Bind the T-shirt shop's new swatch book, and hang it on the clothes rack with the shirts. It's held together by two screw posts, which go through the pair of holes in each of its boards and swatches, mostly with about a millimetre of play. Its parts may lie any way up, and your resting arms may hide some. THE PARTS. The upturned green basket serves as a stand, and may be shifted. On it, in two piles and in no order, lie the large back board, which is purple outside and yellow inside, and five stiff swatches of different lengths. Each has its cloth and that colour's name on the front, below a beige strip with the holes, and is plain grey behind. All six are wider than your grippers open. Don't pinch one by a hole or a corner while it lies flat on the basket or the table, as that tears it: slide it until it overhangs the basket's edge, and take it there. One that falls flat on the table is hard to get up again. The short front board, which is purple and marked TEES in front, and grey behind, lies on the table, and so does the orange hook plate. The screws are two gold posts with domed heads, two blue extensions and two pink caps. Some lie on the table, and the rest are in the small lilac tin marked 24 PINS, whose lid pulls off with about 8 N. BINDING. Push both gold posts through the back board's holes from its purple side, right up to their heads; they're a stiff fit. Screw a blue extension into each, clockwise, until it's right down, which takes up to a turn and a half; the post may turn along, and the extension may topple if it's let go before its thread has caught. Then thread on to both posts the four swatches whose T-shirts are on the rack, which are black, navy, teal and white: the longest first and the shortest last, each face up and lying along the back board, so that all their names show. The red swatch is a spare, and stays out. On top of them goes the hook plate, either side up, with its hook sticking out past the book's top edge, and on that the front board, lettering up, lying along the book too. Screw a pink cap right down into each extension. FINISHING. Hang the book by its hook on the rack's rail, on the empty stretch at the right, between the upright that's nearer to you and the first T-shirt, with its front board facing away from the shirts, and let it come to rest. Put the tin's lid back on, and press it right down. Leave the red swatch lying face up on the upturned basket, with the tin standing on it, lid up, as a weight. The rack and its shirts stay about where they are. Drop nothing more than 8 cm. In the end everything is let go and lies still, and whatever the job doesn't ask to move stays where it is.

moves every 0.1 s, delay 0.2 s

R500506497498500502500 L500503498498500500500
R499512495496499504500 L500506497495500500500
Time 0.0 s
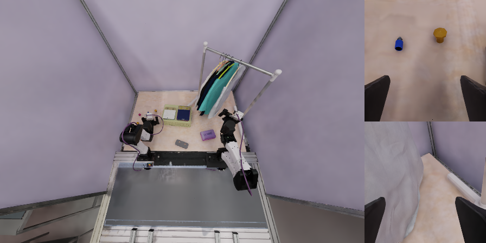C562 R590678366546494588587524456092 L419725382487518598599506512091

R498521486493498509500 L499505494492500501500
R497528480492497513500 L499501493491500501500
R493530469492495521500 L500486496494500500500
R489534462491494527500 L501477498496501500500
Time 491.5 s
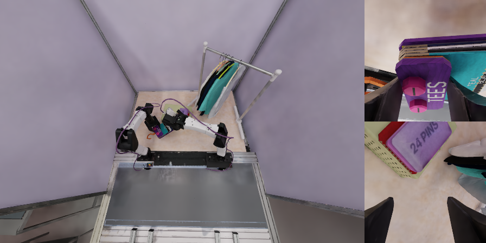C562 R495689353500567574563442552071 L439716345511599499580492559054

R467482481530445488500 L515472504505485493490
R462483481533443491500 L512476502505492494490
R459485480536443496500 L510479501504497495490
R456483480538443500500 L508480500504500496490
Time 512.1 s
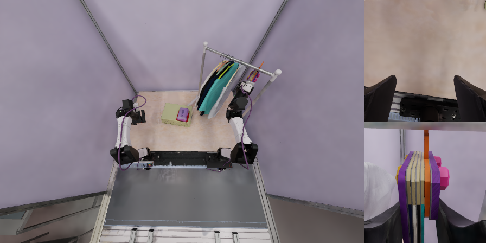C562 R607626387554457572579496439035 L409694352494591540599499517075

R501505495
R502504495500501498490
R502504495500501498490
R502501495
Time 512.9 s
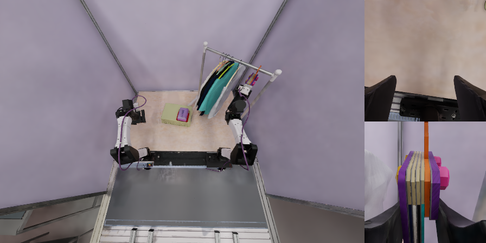C562 R607631385554457572578492437035 L409694352494591540599499517075

R502503499
R502503499
R502503499
R501503499
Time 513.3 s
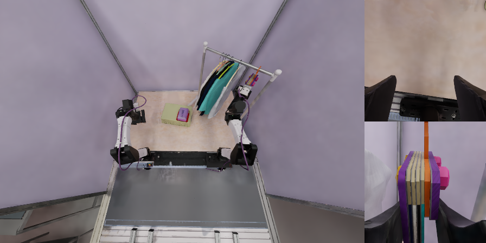C562 R607632385554457572577492437035 L409694352494591540599499517075

R501503500
R500503500
R501503499
R500502500
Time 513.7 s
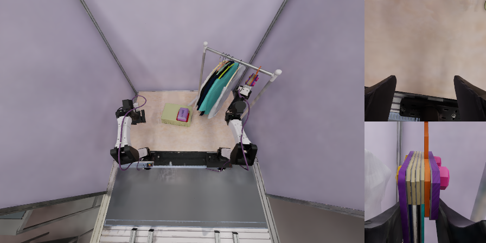C562 R607632385554456572577491437035 L409694352494591540599499517075

R501502500
R501502500
R501502500
R501502500
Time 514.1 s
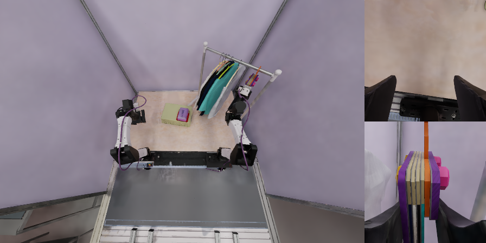C562 R607632385553456572577491437035 L409694352494591540599499517075

R501503500
R501504501
R501504501499501501538
R501504501499501501538
R501504501499500501531
R501505502
R500506504
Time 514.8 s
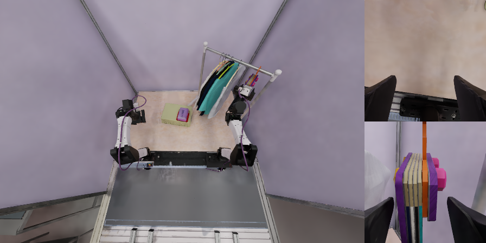C562 R607631384554456572577491437071 L409694352494591540599499517075

R500507504
R500506504
R501506504
R501505504
R498507499
R495508495499501501500
R491511488
R487507481
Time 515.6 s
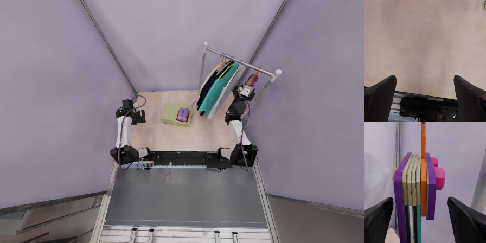C562 R607632384554457572577491437072 L409694352494591540599499517075

R485502476503501499500
R486498473504501499500
R487498472504502499500
R486501472503502499500
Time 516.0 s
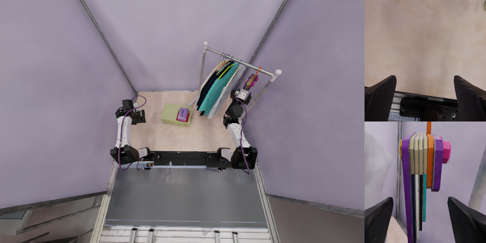C562 R604638380554460574577490438072 L409694352494591540599499517075

R491498478503502499500
R493499480503502499500
R494499481503502499500
R492501482
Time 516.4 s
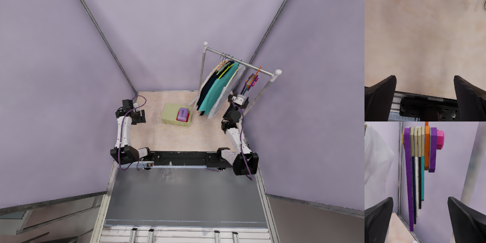C562 R600641374554459574578491438072 L409694352494591540599499517075

R493499483
R495496484503501499500
R497496488
R496497489
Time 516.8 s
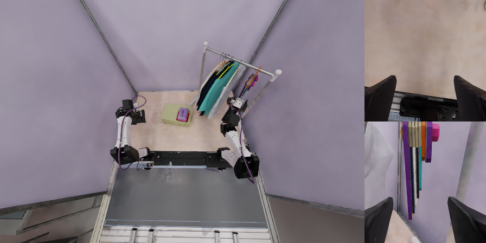C562 R597643370554459573577491437072 L409694352494591540599499517075

R495498490
R494499490
R495498490501500499500
R497496492
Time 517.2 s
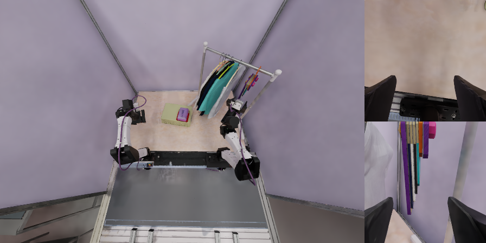C562 R596644367554459573577491437072 L409694352494591540599499517075

R498495494
R498496496
R498497498
R498497498
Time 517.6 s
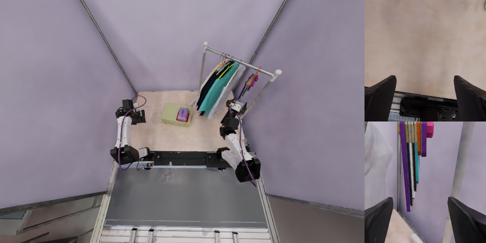C562 R596644366555458573577492437072 L409694352494591540599499517075

R498497498
R498497498
R499497498
R500498498
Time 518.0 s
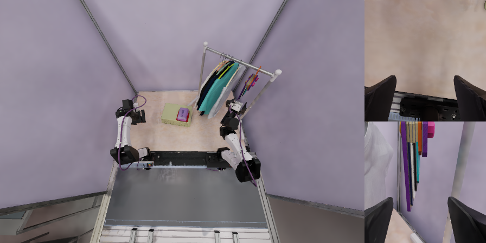C562 R595643366554458573577491437072 L409694352494591540599499517075

hold
hold
hold
hold
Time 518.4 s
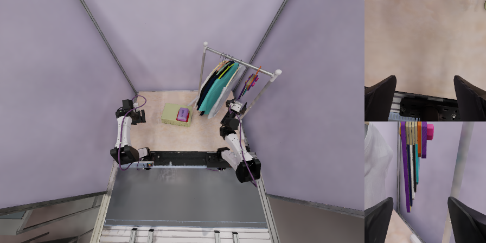C562 R595643365554457572577491437072 L409694352494591540599499517075

hold
hold
hold
hold
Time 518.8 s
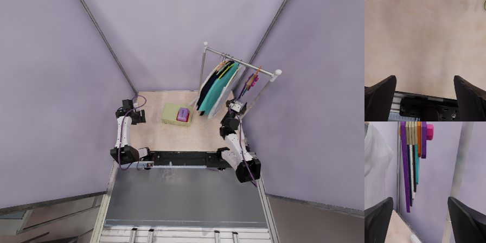C562 R595643365554457572577491437072 L409694352494591540599499517075

hold
hold
hold
hold
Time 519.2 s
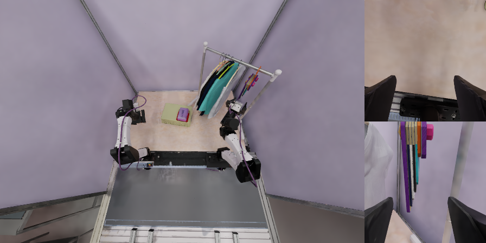C562 R595643365554457572577491437072 L409694352494591540599499517075

hold
hold
hold
hold
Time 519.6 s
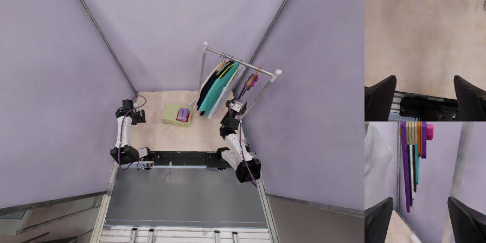C562 R595643365554457572577491437072 L409694352494591540599499517075

done
